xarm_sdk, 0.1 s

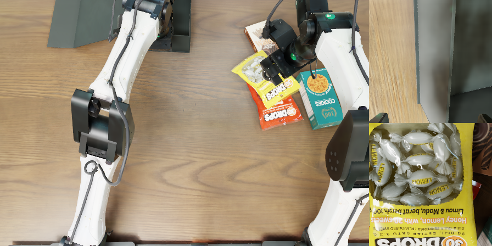R 456 -210 118, 20 12 -97, 58 -82 1, 89. L 542 95 123, 36 -1 -93, 93 -5 36, 50. Camera 34 47 903, 33 -2 -95, -1 -100 2
right.set_servo_cartesian([455.6, -210.4, 118.1, 179.2, -13.5, 35.4])
right.set_gripper_position(850)
left.set_servo_cartesian([542.5, 94.6, 123.1, 159.0, -0.2, 87.1])
left.set_gripper_position(480)

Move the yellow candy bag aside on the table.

right.set_servo_cartesian([454.6, -203.9, 109.5, 180.4, -13.3, 36.1])
left.set_servo_cartesian([545.0, 93.4, 120.2, 158.9, 0.0, 87.9])
left.set_gripper_position(474)
